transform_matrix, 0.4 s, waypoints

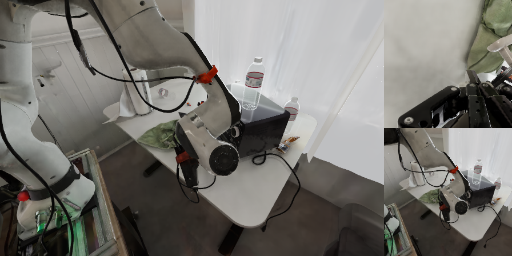R 478 -115 68, 30 69 -66, 12 66 74, 0. Camera 200 -502 567, 42 66 -62, 81 -58 -7
matrix: -0.946 0.115 0.303 0.478 0.301 0.660 0.688 -0.115 -0.121 0.742 -0.659 0.068; gripper: 0.000

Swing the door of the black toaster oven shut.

matrix: -0.909 0.025 0.417 0.509 0.294 0.747 0.596 -0.118 -0.296 0.664 -0.686 0.130
